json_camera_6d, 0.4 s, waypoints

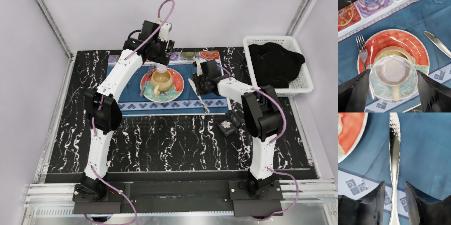R 148 -108 1122, -23 -15 96, 93 -34 17, 26. L -33 -239 1029, 33 -23 92, 91 35 -24, 63. Camera 982, -3 -50 -87
{"right": {"position": [0.148, -0.108, 1.122], "rotation": [-0.299, -0.930, -0.213, 0.926, -0.336, 0.171], "gripper": 0.026}, "left": {"position": [-0.033, -0.239, 1.029], "rotation": [0.268, -0.907, -0.326, 0.906, 0.353, -0.235], "gripper": 0.063}}

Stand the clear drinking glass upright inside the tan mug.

{"right": {"position": [0.150, -0.086, 1.155], "rotation": [-0.283, -0.938, -0.201, 0.937, -0.315, 0.152], "gripper": 0.026}, "left": {"position": [-0.034, -0.207, 1.082], "rotation": [0.270, -0.909, -0.317, 0.907, 0.351, -0.234], "gripper": 0.052}}
